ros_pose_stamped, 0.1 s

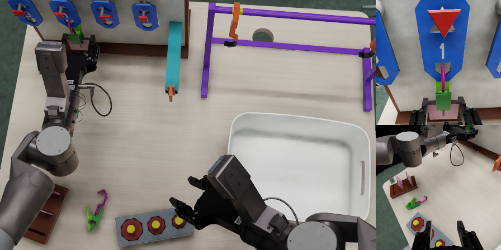R 240 20 164, 36 74 -57, 79 -57 -23, 43. L 546 264 106, 97 1 -26, 1 -100 0, 49. Camera 124 9 975, 28 2 -96, 7 -100 0
right_pose: {position: {x: 0.2396, y: 0.0199, z: 0.1639}, orientation: {x: -0.812, y: -0.357, z: -0.355, w: 0.297}}
right_gripper: {position: 0.0435}
left_pose: {position: {x: 0.5461, y: 0.2644, z: 0.1056}, orientation: {x: -0.793, y: -0.002, z: -0.609, w: 0.005}}
left_gripper: {position: 0.0494}

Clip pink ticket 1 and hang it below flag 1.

right_pose: {position: {x: 0.2398, y: 0.0200, z: 0.1640}, orientation: {x: -0.812, y: -0.356, z: -0.354, w: 0.297}}
right_gripper: {position: 0.0442}
left_pose: {position: {x: 0.5503, y: 0.2638, z: 0.1017}, orientation: {x: -0.792, y: 0.000, z: -0.610, w: 0.005}}
left_gripper: {position: 0.0393}
